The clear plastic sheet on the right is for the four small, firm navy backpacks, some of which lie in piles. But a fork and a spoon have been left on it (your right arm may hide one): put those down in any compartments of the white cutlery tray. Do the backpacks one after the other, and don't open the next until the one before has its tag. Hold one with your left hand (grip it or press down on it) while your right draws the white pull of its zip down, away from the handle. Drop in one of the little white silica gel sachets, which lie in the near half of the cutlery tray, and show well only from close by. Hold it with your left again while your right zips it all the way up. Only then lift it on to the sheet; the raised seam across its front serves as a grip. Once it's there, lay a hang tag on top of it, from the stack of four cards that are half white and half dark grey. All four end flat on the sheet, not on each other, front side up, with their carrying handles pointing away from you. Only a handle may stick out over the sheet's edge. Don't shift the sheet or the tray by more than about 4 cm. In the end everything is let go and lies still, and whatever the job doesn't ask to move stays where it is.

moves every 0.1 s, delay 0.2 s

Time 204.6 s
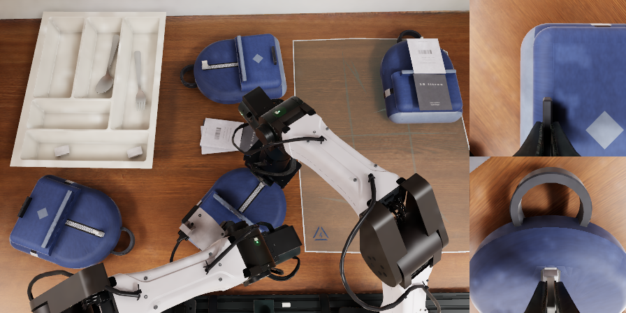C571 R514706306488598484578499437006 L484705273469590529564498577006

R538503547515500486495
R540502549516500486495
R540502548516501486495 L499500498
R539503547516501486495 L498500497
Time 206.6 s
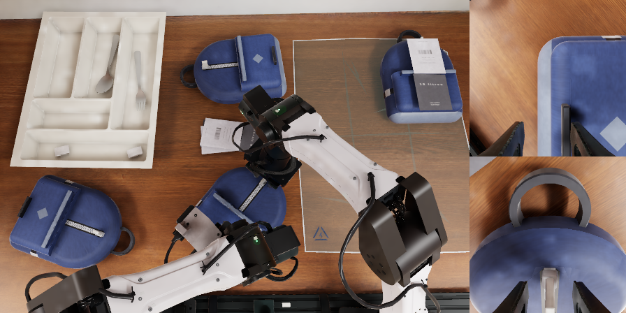C571 R515706306489598483578498438032 L480699272464590527564503576033

R499471510505490502500 L472490510495519497500
R497478507506486503500 L467497506493522500500
R495485504507483503500 L464498507492525501500
R496488501507483503500 L468498507494524500500
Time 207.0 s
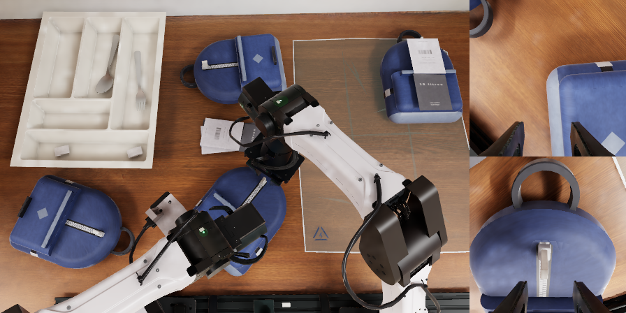C571 R515699306489598481582498442033 L471692275473592527571500570033

R494488499508481502500 L468498507494526500500
R494487497509479502500 L466499507493528500500
R495487497509480502500 L468498506494527501500
R496486496509480502500 L469498506494530501500
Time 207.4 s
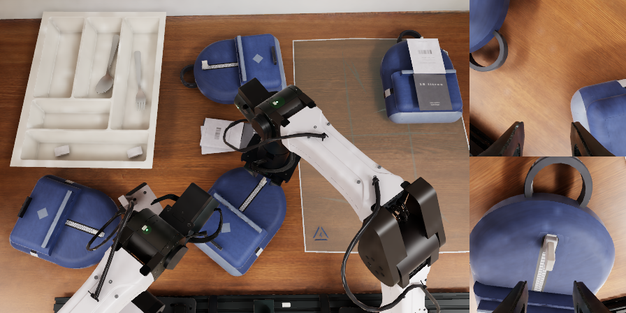C571 R513698305490598482590501456033 L458692277479594525580503559033

R496486496509479502500 L467499506494531500500
R496487497509481502500 L470499506495529500500
R495488497509480502500 L471499506496532499505
R495488497509479501500 L469498508496532498505
